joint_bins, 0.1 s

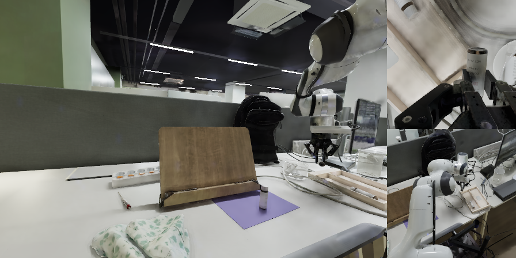R joints -32 57 -23 -70 19 123 -8, 493 -562 104, -7 -3 -100, 75 66 -7, 23. Camera 51 311 305, 92 -39 -10, -38 -92 5

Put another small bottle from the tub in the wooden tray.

124 127 131 126 126 130 112 0
